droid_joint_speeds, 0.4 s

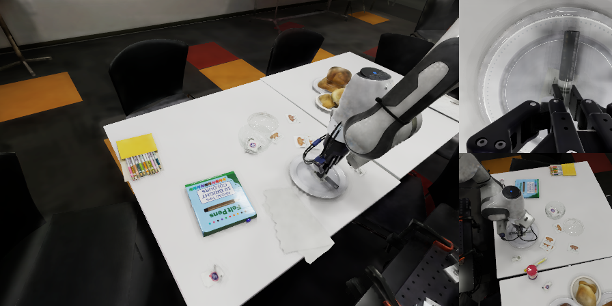R joints -8 26 2 -141 -3 167 1, 464 -45 26, 0 0 -100, 9 100 0, 14. Camera 258 532 618, 53 -46 -71, -60 -80 7

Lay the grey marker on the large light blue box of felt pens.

[0.24, -0.12, 0.14, 0.14, -0.10, -0.27, 0.03, 1.00]
